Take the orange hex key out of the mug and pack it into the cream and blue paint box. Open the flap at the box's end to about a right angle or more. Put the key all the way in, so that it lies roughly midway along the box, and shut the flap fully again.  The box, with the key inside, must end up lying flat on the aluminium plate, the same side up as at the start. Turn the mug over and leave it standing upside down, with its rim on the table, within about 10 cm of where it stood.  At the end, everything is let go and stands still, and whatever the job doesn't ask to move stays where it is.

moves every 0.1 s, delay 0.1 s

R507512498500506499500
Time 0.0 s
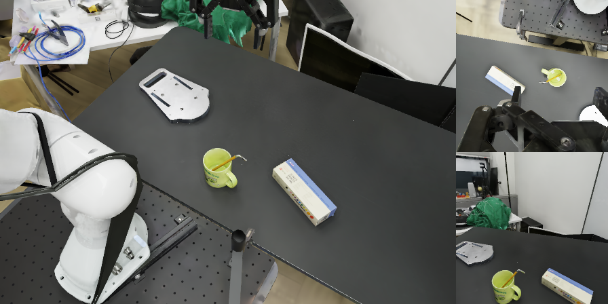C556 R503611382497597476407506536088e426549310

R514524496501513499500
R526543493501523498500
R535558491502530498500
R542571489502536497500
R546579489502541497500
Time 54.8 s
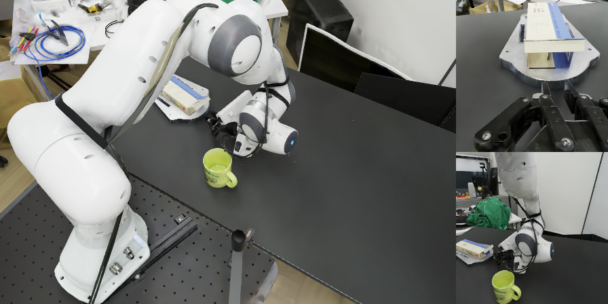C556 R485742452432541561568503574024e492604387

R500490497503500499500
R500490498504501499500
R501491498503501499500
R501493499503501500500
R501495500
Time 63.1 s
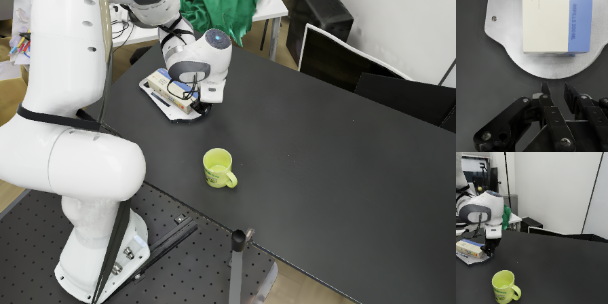C556 R481741456485598515567499574024e451583399

R493499501
R494499500
R495499500
R496499500
R497499500
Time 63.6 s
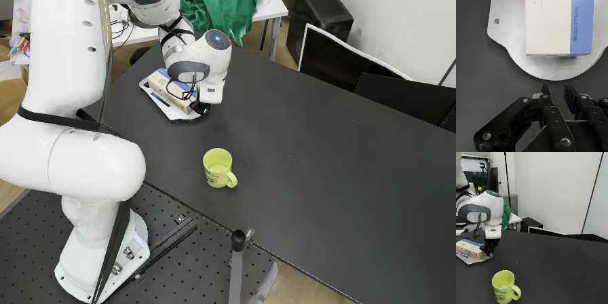C556 R480741456483597516568500574024e451582399

R498499500
hold
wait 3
R502489499501500500500
R503477498502500501500
R507457488
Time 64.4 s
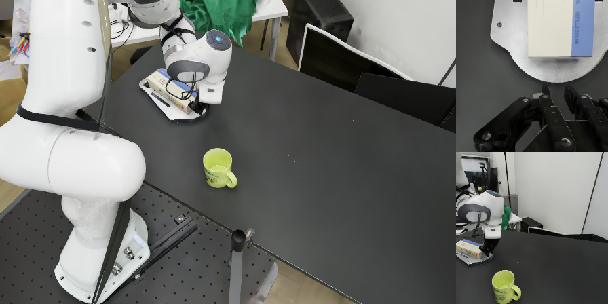C556 R480739456482597517568500574024e451579396

R510441478502500502500
R516434460502500503500
R519433444503499503500
R522449428505500506509
R525465418507501509509
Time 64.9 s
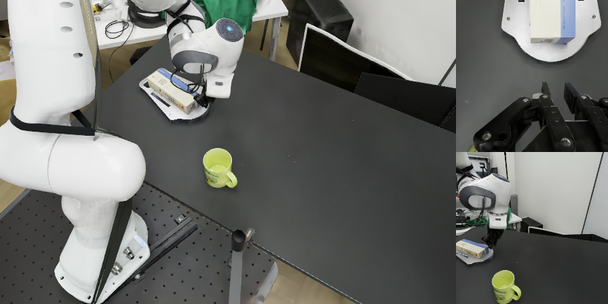C556 R486722447480596521569499573025e452568386

R528480413510502511512
R531489413512503511506
R533494416513504511510
R533496419513504511505
R533497422513504511509
